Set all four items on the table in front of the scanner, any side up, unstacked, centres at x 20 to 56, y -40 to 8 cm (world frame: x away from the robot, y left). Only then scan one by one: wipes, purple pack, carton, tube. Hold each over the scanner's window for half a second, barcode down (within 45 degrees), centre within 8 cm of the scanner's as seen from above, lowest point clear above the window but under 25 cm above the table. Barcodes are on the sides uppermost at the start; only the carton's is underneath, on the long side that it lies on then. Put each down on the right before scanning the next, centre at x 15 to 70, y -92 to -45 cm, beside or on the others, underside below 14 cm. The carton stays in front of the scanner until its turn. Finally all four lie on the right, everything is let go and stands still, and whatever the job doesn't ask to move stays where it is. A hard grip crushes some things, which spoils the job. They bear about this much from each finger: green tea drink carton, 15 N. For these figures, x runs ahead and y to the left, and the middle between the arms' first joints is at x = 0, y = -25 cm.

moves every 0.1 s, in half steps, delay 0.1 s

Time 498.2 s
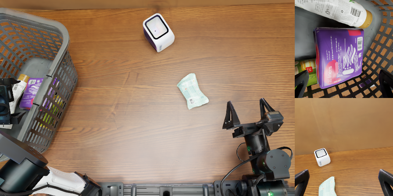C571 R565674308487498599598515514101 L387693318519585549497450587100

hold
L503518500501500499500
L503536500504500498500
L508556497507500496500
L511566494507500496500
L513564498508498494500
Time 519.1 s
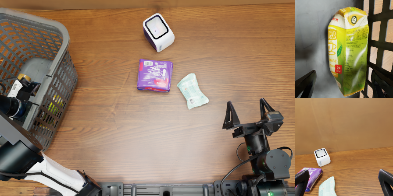C571 R565674308487498599598515514101 L401709307535594506589469467078

L510516504
L509518505
L510516507
L510510504
L509506505
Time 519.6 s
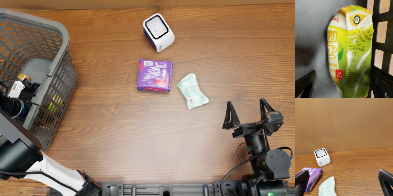C571 R565674308487498599598515514101 L402711308535594506589469466078

L507504504
L507504504
L507504504
L506502503
L504502501
hold
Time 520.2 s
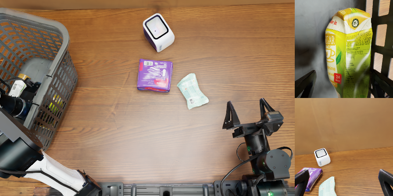C571 R565674308487498599598515514101 L402712308535593505589468466078

hold
hold
hold
L500506500
L500512503
L501516501
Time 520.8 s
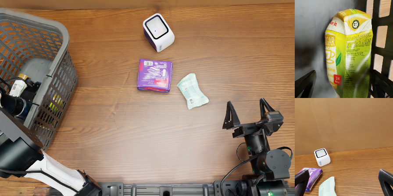C571 R565674308487498599598515514101 L403712308535594505589469467078

L503514500
L503510500499500499495
L504508501499500499495
L504506501499500499495
L503502500
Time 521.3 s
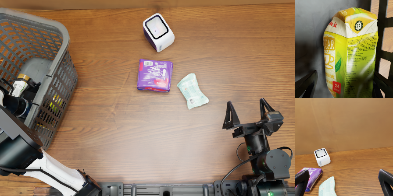C571 R565674308487498599598515514101 L403715309535593504589468467073

L501500501500500500495
L500500500500500500495
L500500500501500501495
L500500500501500501495
L500498500500500500495
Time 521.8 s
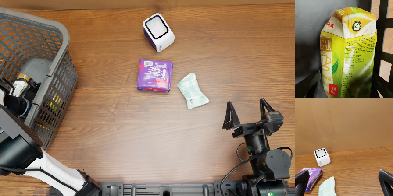C571 R565674308487498599598515514101 L404716309536593504589468467065

L499496501501500501495
L497496503501500501495
L497496503501500501495
L499496501501500501495
L499496501501500501495
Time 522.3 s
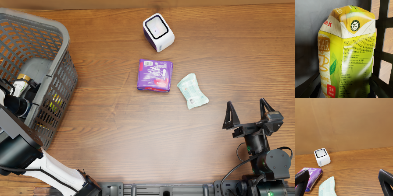C571 R565674308487498599598515514101 L404716309536593504589468467057

L499496501501500501495
L499496501
L499496501
L499496501
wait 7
L497488503500500500495
L494480503500500500495
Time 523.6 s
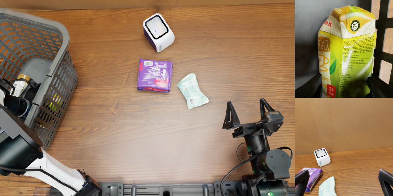C571 R565674308487498599598515514101 L404715309535593504589468467053

L490470507501500501495
L489464509501500501508
L490470507
L490478507
L493486504
